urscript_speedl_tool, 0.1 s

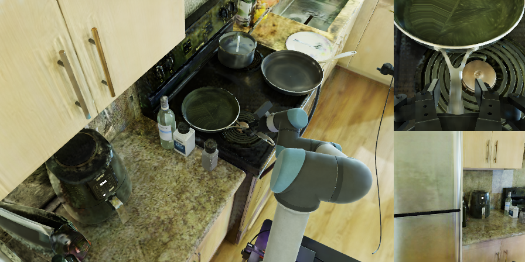R 227 1139 891, -50 75 43, 66 0 75, 41. Camera 1273, 0 79 61, 100 0 0

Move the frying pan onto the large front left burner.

speedl(in_tool([-0.020, -0.002, 0.056, -0.03, 0.00, 0.05]), a=5)
rq_move(133)
